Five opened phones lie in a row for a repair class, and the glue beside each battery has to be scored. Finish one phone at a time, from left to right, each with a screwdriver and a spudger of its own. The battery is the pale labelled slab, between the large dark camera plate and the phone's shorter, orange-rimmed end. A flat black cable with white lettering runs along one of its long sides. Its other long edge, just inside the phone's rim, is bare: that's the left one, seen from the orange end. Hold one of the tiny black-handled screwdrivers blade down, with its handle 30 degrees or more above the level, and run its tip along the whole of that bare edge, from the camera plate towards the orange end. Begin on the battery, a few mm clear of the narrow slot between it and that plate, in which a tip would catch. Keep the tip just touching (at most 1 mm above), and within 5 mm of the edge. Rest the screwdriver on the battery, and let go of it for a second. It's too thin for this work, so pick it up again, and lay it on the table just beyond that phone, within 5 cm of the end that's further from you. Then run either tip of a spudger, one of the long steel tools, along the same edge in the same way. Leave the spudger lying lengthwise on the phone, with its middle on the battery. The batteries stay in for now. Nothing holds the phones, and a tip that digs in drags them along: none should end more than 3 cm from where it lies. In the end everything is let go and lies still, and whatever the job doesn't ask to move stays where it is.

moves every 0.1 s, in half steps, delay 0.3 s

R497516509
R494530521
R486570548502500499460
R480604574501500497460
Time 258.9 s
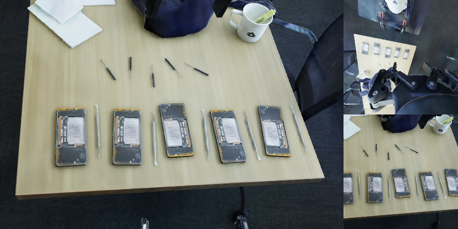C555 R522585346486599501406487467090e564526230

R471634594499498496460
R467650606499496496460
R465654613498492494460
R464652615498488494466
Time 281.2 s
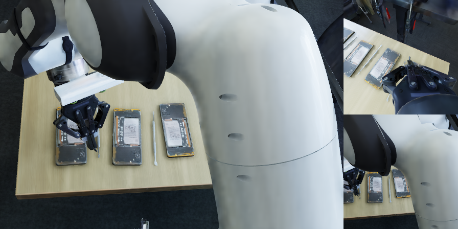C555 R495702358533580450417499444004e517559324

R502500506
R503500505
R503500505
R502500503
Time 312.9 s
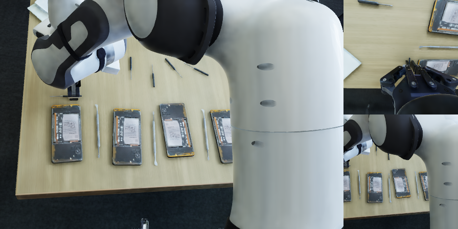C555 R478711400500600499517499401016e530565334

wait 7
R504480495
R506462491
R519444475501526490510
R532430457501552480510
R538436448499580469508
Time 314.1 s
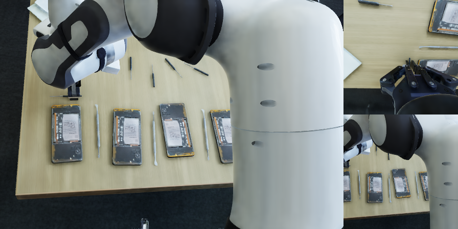C555 R478711400500600500517500401016e529564333

R537446444497596463500
R533460445493604461500
R532472447489608462500
R534482453486608464500
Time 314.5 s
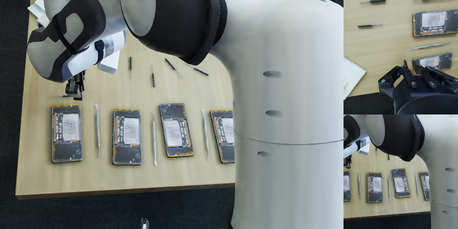C555 R483704396510599497492498400026e528558329

R532490462482610466500
R530500466477610470500
R525510469472610473500
R524524467468606478500
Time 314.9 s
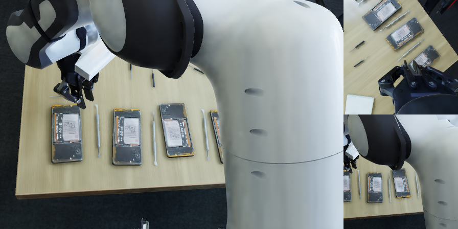C555 R488698386523595480442497418026e522555325

R524536464466604482500
R523550473477574487500
R517558479487544492500
R503546491494522494500
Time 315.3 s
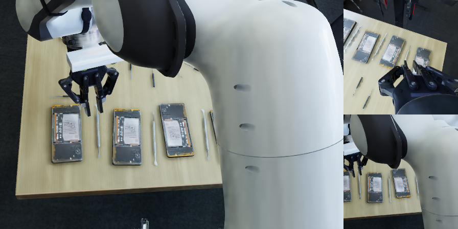C555 R494697378517587454408497460026e523559327

R489532495498512494500
R483520504502508496500
R484514508502508496500
R485514510503506498500
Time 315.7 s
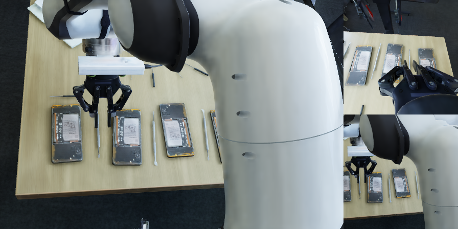C555 R499703374509582444402498482026e526563332

R486516512503506498500
R487516509503506498500
R487518509503506498500
R487518509503506498500
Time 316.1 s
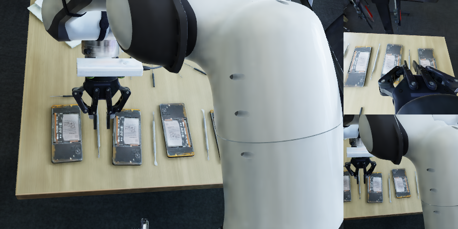C555 R498703373509582444402498482026e526564332

R487520509503506498500
R487520509503506498500
R488520511503506498500
R488518511503506498500
R486518512503506498500
R488516511503506498500
R491514508
R497508507
R502502503
R504498502
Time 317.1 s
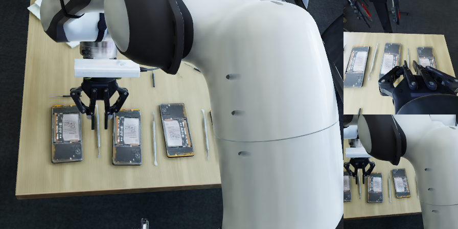C555 R497705374508582444401499484026e525565332

R504496502
R503496501
R502496499
R501498497
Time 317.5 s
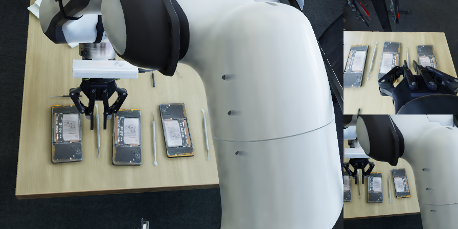C555 R496706375508583444401500485026e525566333

R501498497
R501498497
R501498497
R502498496
R502498496
R502498496
R502498496
R502498496
R502498496
R501498497
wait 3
R500502500
R499508498
R499510498
R499516498
R498522501
R498522501
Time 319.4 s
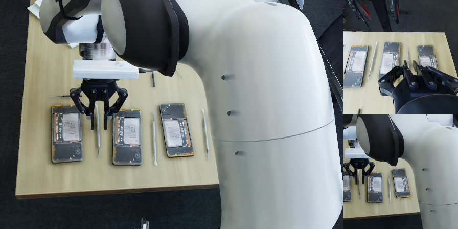C555 R497706374508583444401500485026e524566333

R498522504
R498522504
R496520505
R496520505
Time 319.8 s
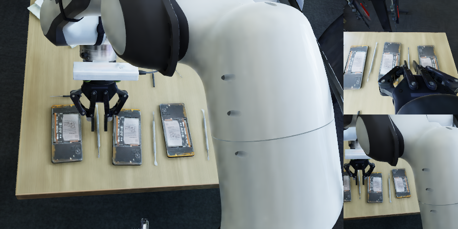C555 R497707374508583444401500485026e524566333

R496520505
R496520505
R496520505
R496516505
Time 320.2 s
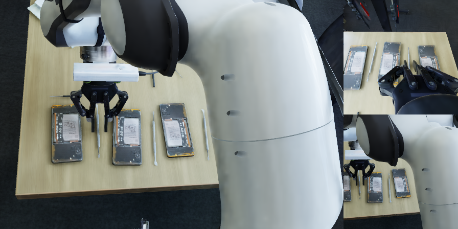C555 R497708373508583444401500485026e524567333

R496510508
R496506508
R494504509
R496504508
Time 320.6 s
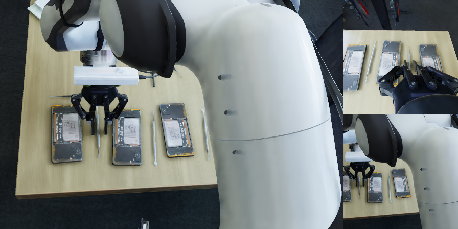C555 R497710373508583444401500485026e524568333

R496506508
R496506508
R496508508
R496508508
R497510507
R497510507
R500500500
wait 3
R500500500500500500474
R500500500500500500474
R500500500500500500477
R500500500500500500488
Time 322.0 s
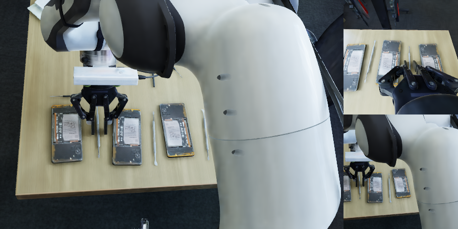C555 R497710373508583444401500485025e524568333

hold
hold
hold
hold
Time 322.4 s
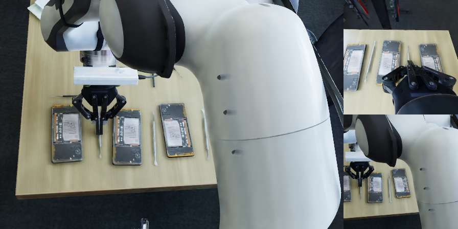C555 R497710373508583444401500485004e524568333

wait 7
R497482499
R496464501
R487440502517500503496
R478414503535500506496
R473406496550498507496
R476402485558500507496
R482410476560500508496
R489422473562500507496
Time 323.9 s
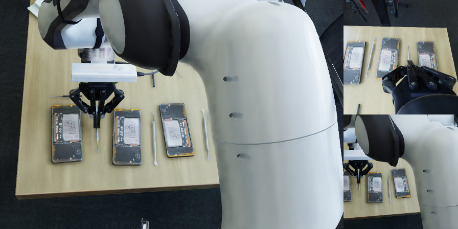C555 R494707377506588454401499484004e524563330

R489444476561500505496
R485460481558500504496
R485488488538500503496
R487510494520502501496
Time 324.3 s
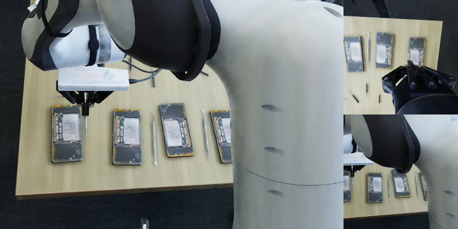C555 R487697379500599484401498483004e523547318

R497512502509502499496
R503508512
R505506511
R501504509
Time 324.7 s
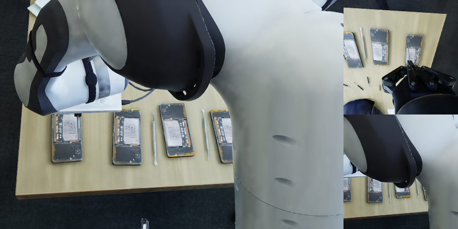C555 R484696377498600503402498482004e521542312

R498502508
R498502508
R497502509
R498504511
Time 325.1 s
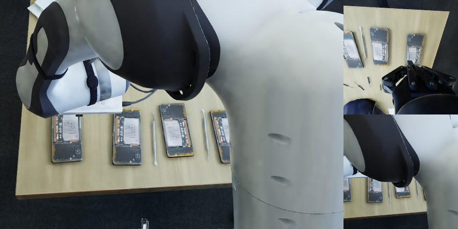C555 R485697378498600504401499483004e520543312

R497504509
R498504508
R498504508
R498504508
R497504507
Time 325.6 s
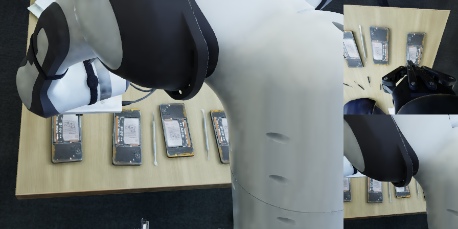C555 R484697378498600505401499483004e520543312

R499504506
R498504504
R499502503
R499502503
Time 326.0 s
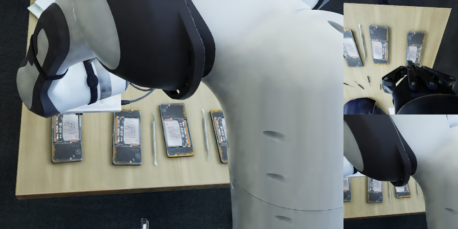C555 R484697379498600505401499483004e520544313

R499502503
R499502503
R499502503
R499502503
R499502503
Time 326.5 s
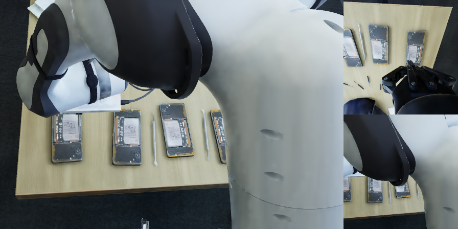C555 R484698380499600505401499483004e520544313

hold
hold
hold
hold
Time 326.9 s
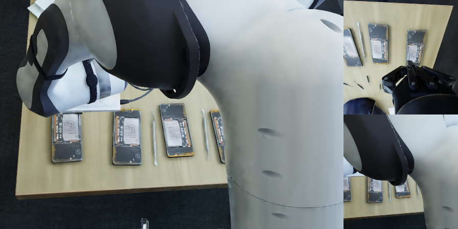C555 R484698380499600505401500483004e520545314

hold
R502500499
R500500500
R500502500
hold
hold
hold
R500502500
hold
hold
R501502502
hold
hold
hold
hold
R501502502
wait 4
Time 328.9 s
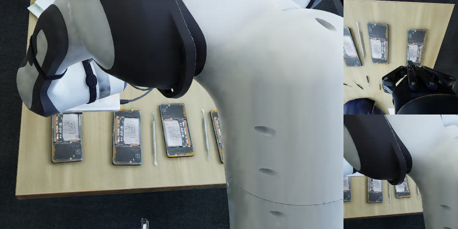C555 R484699381499600505401500483004e519545314

R499502498
R500502500
hold
R500500500
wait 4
R498500501
R499500503
R498500504
R498500504
R498500504
R498500504
R498500504
R498500504
R498500504
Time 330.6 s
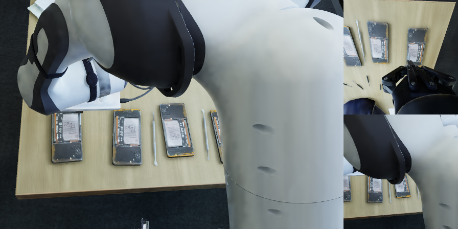C555 R484699382499600505401500484004e519546315

hold
R498500504
R498500504
R498500504
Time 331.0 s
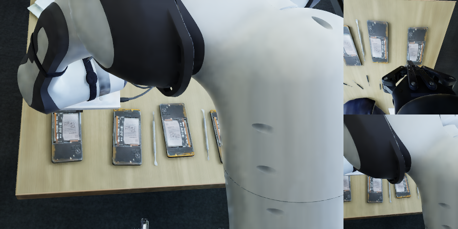C555 R484699382499600505401500484004e519546315

R498500504
R498500504
R498500504
R498500504
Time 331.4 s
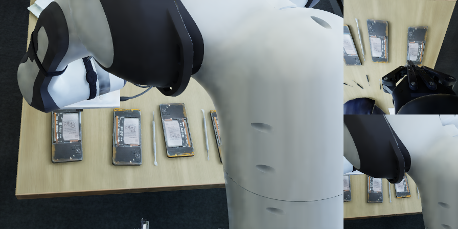C555 R484699383499600505401500484004e519546315

R498500504
R497500502
hold
hold
